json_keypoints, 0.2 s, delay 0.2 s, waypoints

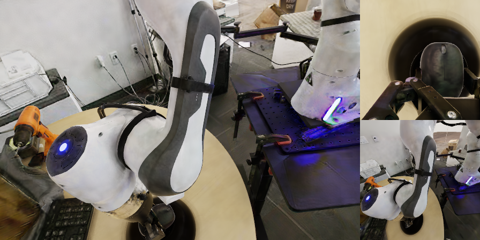R 536 258 80, -15 -7 -99, -37 93 -1, 62. Camera 427 458 616, 2 -71 -70, -99 9 -12
{"arm": {"points": [554.3, 266.4, 198.8, 551.6, 220.3, 80.6, 520.7, 296.6, 80.2]}}

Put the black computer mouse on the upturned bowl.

{"arm": {"points": [556.5, 268.5, 195.1, 549.4, 242.1, 76.3, 533.2, 281.5, 76.2]}}
